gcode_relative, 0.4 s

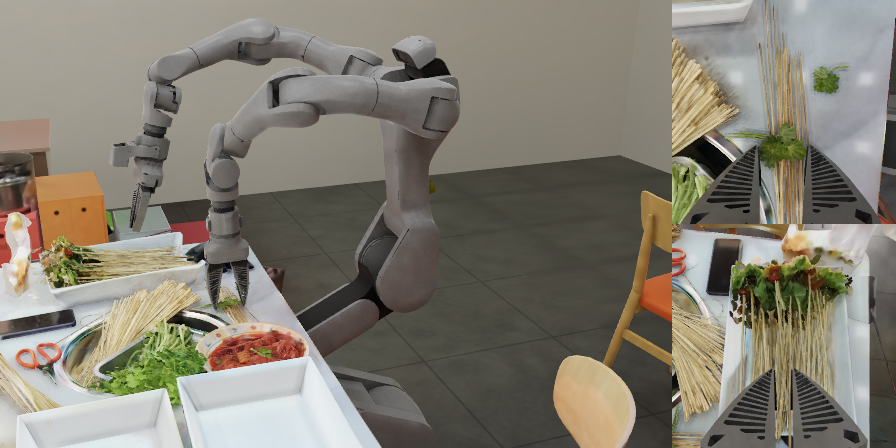R 386 -240 155, 27 5 -96, 17 -99 0, 20. L 192 0 20, 0 0 -100, -100 -7 0, 61. Base. Camera 439 1677 831, -28 -90 -34, -96 30 0

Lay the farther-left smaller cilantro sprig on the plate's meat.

T1 G91 G1 X-2.2 Y0.4 Z5.0 A0.3 B0.0 C-0.3 S22.0
T2 G91 G1 X0.0 Y0.0 Z0.0 A0.0 B0.0 C0.0 S58.3
